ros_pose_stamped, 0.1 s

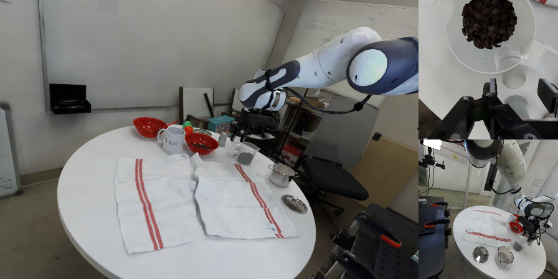R 736 -311 85, 12 -5 -99, 38 93 -1, 49. Camera 256 511 473, 56 -72 -41, -69 -68 25
pose: {position: {x: 0.7357, y: -0.3111, z: 0.0848}, orientation: {x: 0.191, y: 0.979, z: -0.016, w: 0.063}}
gripper: {position: 0.0488}

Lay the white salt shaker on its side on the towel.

pose: {position: {x: 0.7389, y: -0.3151, z: 0.0724}, orientation: {x: 0.191, y: 0.979, z: -0.014, w: 0.067}}
gripper: {position: 0.0493}
